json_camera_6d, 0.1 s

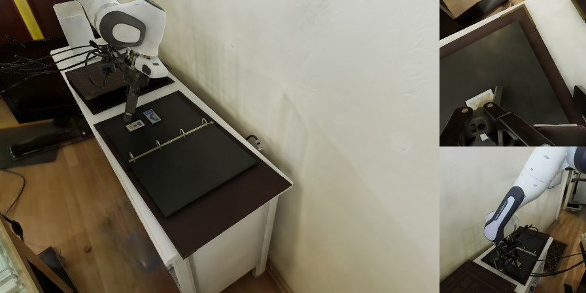R -298 -106 925, -35 79 49, -20 -58 79, 80. Camera 570, -3 -72 -69
{"arm": {"position": [-0.298, -0.106, 0.925], "rotation": [-0.914, -0.182, -0.363, -0.198, -0.581, 0.790], "gripper": 0.080}}

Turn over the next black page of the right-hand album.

{"arm": {"position": [-0.300, -0.107, 0.923], "rotation": [-0.914, -0.182, -0.363, -0.197, -0.582, 0.789], "gripper": 0.080}}
